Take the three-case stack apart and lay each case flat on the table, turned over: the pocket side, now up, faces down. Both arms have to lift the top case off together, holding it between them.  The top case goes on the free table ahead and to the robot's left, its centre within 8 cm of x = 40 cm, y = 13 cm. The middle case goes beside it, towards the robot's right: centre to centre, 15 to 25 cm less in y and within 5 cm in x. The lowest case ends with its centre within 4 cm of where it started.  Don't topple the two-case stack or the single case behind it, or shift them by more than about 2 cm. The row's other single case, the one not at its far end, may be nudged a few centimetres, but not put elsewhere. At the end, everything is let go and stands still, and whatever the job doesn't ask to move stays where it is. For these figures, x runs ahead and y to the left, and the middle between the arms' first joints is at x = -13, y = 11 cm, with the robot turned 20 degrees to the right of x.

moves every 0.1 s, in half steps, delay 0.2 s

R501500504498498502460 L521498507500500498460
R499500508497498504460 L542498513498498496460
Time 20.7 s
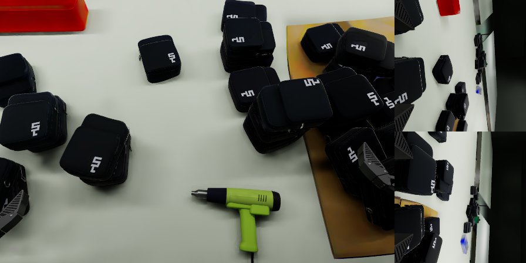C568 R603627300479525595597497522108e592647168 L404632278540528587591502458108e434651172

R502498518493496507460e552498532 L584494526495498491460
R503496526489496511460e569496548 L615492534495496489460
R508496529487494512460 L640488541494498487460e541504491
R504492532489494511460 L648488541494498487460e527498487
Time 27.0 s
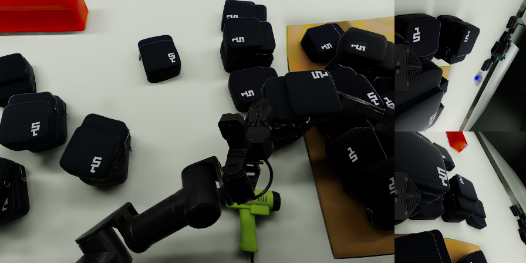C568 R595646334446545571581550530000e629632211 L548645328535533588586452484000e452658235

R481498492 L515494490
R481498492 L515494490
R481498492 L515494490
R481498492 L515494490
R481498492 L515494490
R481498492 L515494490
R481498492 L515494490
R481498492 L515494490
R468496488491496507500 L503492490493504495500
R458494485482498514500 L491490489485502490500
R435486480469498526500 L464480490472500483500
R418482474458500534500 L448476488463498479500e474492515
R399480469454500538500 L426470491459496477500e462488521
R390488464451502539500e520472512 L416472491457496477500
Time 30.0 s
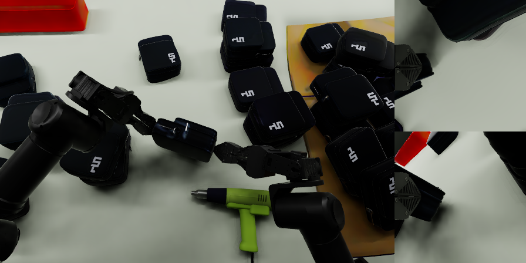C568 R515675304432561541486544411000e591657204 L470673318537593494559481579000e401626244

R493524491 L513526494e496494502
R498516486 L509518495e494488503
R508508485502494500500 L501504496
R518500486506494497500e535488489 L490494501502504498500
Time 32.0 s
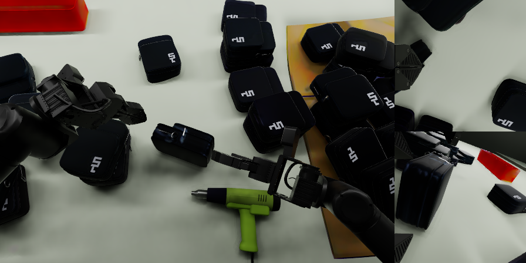C568 R515675302421545543557579524108e623639212 L465656323540588524571453553000e388610235

R496488499552464477500 L499450524544520500500e482472468
R494488499554464479500 L497450527544520500500e484470470
R494488499552464479500 L499452524544520498500
R494490499552464477500 L495452525544520500500
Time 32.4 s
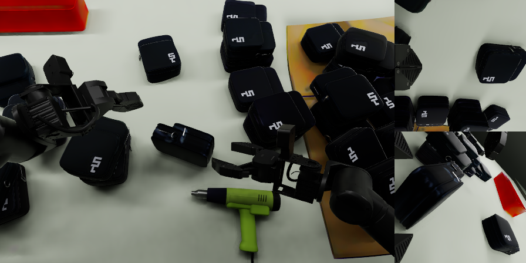C568 R514673303418542538556551565108e627634216 L464646329546576546576440524000e384603228

R496488501548468480500 L499456520540518501500
R494490499544470482500e503494508 L501458520536516499500
R496494499532478486500e501498504 L500470514526512501500
R496494501521486491500 L499480508518508500500
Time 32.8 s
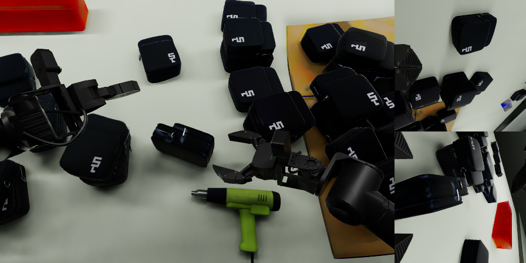C568 R513671303415542533542514590108e629631219 L464635335554559561577436494000e381595224

R498496500512492496500 L499490504510504501500
hold
hold
hold
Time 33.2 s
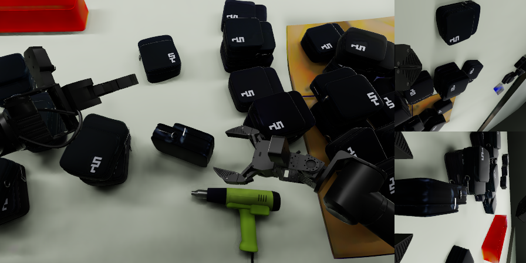C568 R513670303415542531534499594108e629630220 L464632337557552564576438483000e381593222

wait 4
R490506503
R483510508498496500500
R466514514
R458518521502496500500
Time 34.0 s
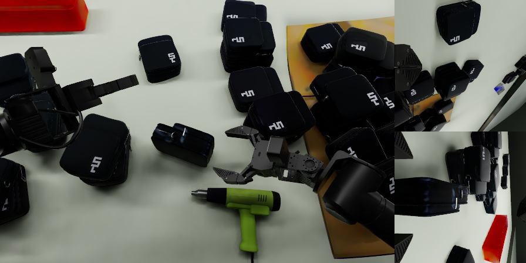C568 R512671303415542530533500594108e628632221 L464632337557552564576438482000e381593222

R450518517
R452518516
R463512513500500502460
R475510509500500502460
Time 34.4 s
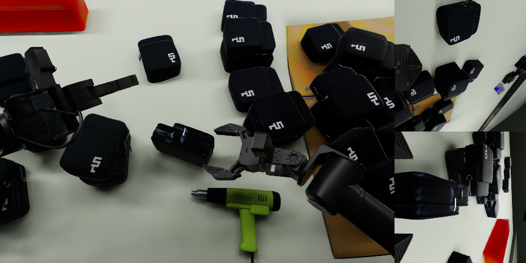C568 R504675306414543528530499595108e621637225 L464632337557552564576438482000e381593222

R487504508500500500460
R494498503500500500460
R498496502500500500460
R498496500500500500460
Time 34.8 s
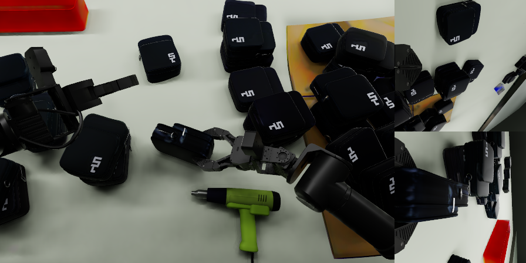C568 R500677308414543528530500595073e617639228 L464632337557552564576438482000e381593222

R498492500500500502460
R498490500
R498472502
R500454502
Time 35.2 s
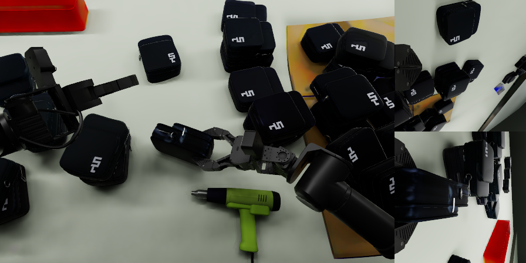C568 R500677308414542527530500595072e617639228 L464632337557552564576438482000e381593222

R497436508496504502490
R493430511493508505490
R482436520481516512490e471520508
R473446526470524520490e450536504
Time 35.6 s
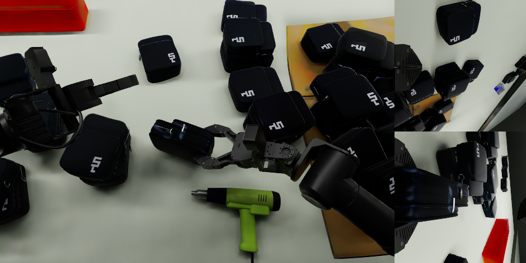C568 R500669308414543527532504595072e617639229 L464632337557552564576438482000e381593222

R466460531461530525490
R464468535455534528490
R464472537451536528490
R466474535451536528490
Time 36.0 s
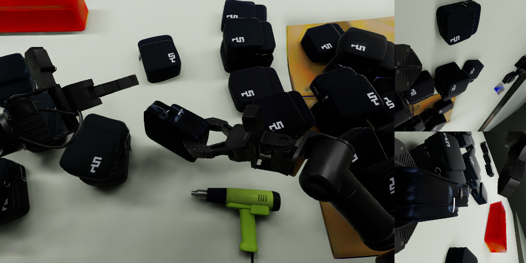C568 R495661313414539533546531583072e608644230 L464632337557552564576438482000e381593222

R466478537453536528490
R464484535451536528490
R464490533451534528490
R464496533451534530490e426514491
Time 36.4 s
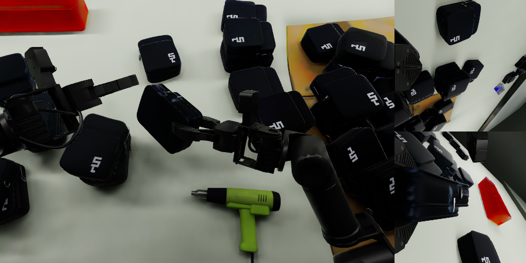C568 R488657320417537543556565552072e589653229 L464632337557552564576438482000e381593222

R464500533449536531490e436508490
R476504515470520516490e471502498 Le500502500
R486498500493504505490e505498505 Le500502500
R486502514479514511490
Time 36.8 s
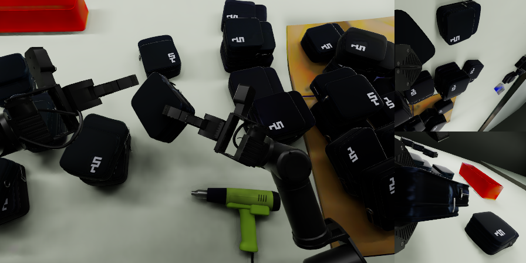C568 R482657326422537550549586514072e575656227 L464632337557552564576438482000e381593222

R486498514479514511490e486500504 Le500502502
R473498511476516515490e478500503
R489502511485512508490e497498506 Le500500502
R488496500495502505490e509496509 Le500500500
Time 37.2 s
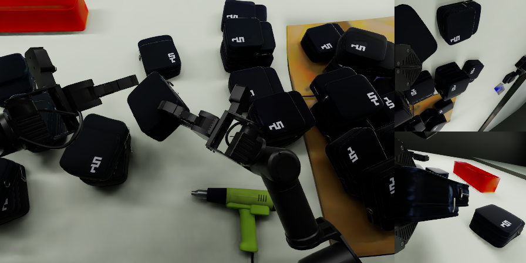C568 R479657329424539552544590498072e572656228 L464632337557552564576438482000e381593222

R487498512483512510490
R487498512485512510490e491498507 Le500500500
R482496504487508510490e497496510
R491500509487510506490
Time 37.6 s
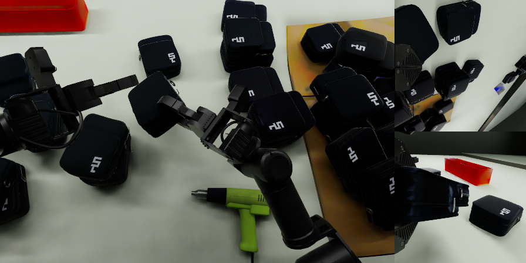C568 R477658331426540554538591485072e571655229 L464632337557552564576438482000e381593222

R491496505491506505490
R490494499e501498506
Re509498507
hold
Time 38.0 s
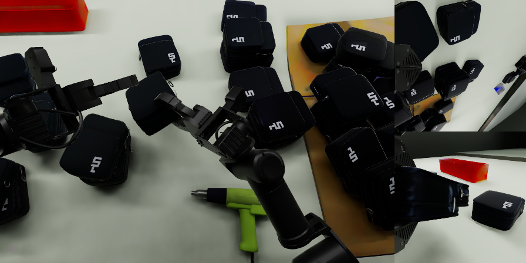C568 R475658332427541555533591476072e569655230 L464632337557552564576438482000e381593222

R500496502
R500496502
R500496502
hold
hold
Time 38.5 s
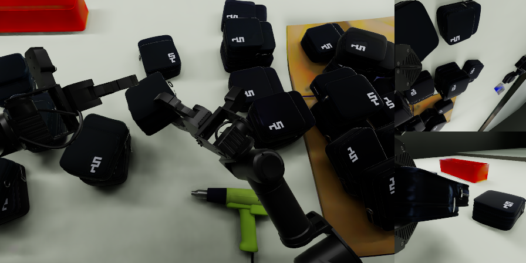C568 R475658332427541555533591476072e570655230 L464632337557552564576438482000e381593222

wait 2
R494510503
R491522507
R481544512e515492520
R474558515e516490528
R474570515
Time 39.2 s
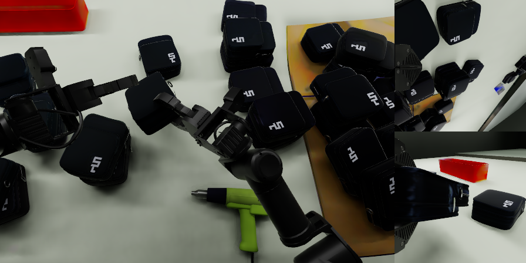C568 R474660333427540555532592476072e570654231 L464632337557552564576438482000e381593222

R474568515
R477558513
R481550508e508488527
R485542508498500496490e512484533
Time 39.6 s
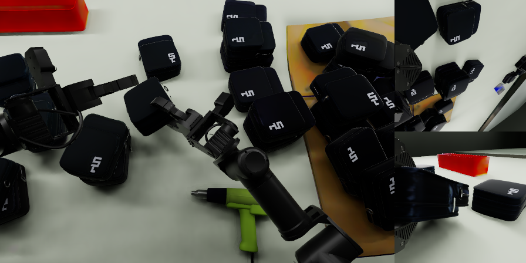C568 R469673337427540555532592476072e571653235 L464632337557552564576438482000e381593222

R489540507499498492490
R487534508497498492536
R487540506493500491536
R486538504493500491533e498482531
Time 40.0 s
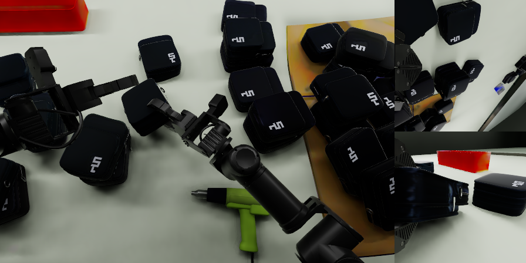C568 R466679340427541555533591476073e571650240 L464632337557552564576438482000e381593222

R485524506495500493518e501478536
R498522502495498489505
R504522498492498487500
R516516486490500487500
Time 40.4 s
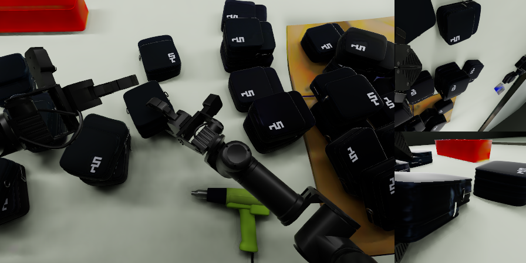C568 R464685341430547553538588471108e570647245 L464632337557552564576438482000e381593222

R525510477490500487500e530494510
R536498469493500489500e545496504
R542488468497500490500
R537456471498502496500
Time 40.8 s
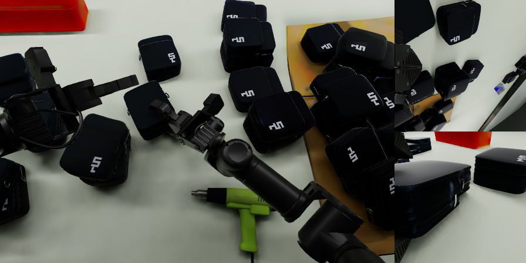C568 R468687338434557549545582466108e573646247 L464632337557552564576438482000e381593222

R533438472498502496500
R527404478498504496500
R524388481498506496500
R534386486500506498500 L510502499
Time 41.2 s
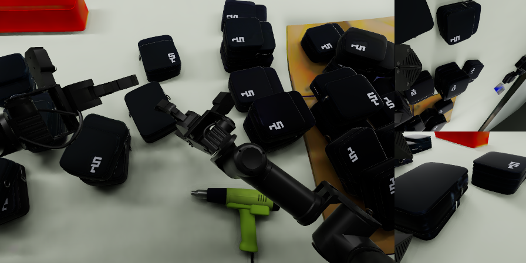C568 R475677332437561549548580463108e580646246 L464632337557552564576438482000e381593222

R549398490500508498500e531480518 L520504495502498500500
R584430493498510496460e555484507 L545506486504494501500
R606450492497508494460 L562514478504492503500
R632474495497510494460 L583518467506494501500
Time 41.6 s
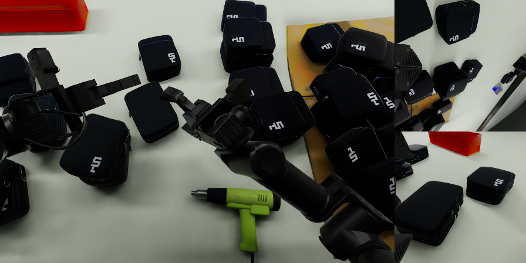C568 R484657329441563551548578459106e586644248 L466632337555551566577439484000e381595223

R643484496497510494460 L586518467508494501500
R650494493495510493460 L592518466508494501500
R651490495497510492460e588482446 L592518466508492501500
R649490495497510492460e583476443 L590516466506492499500
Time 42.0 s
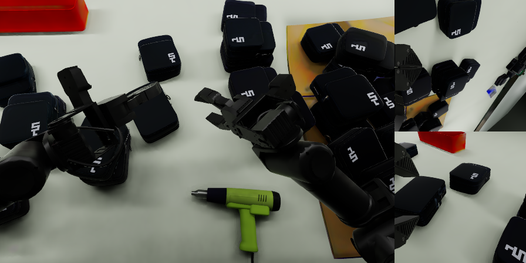C568 R509650328446566553548575455057e602641243 L480635333548549573580442486000e385607226

R649492495495512495464 L590516466506492499500
R653492495495512493476 L589516470508492501500e583610518
R653490495497510492489 L593518468508492501500e592606512
R649496497497510492500 L588524466506492501500
